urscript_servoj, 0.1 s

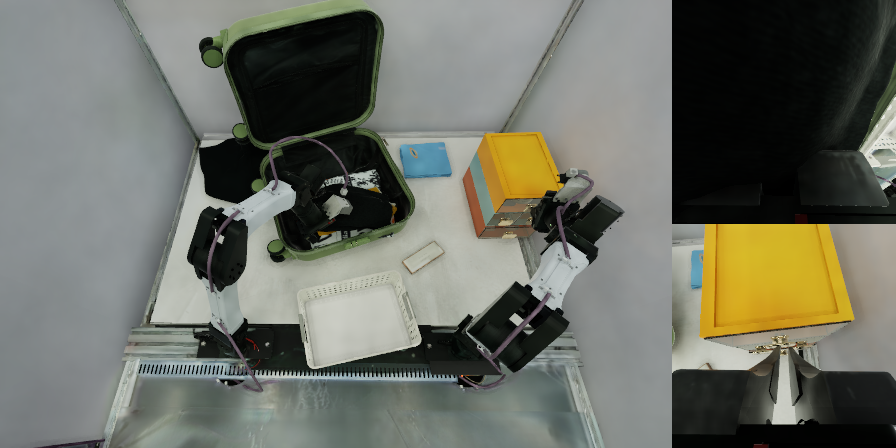R joints -47 71 53 -15 -36 -22, 308 -496 200, 89 -8 -45, -8 -100 2, 9. L joints -29 109 83 -56 21 34, 287 93 69, -8 -37 -93, -89 -39 23, 0. Camera -161 2 956, 49 3 -87, 1 -100 -3
servoj([-0.8197, 1.2379, 0.9308, -0.2674, -0.6202, -0.3854]) # right
rq_move(227) # right
servoj([-0.5142, 1.9092, 1.4436, -0.9818, 0.3607, 0.5894]) # left
rq_move(255) # left

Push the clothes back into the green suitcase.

servoj([-0.7925, 1.2633, 0.9107, -0.2073, -0.6090, -0.3497]) # right
servoj([-0.5571, 1.9340, 1.4324, -0.9013, 0.3994, 0.5672]) # left
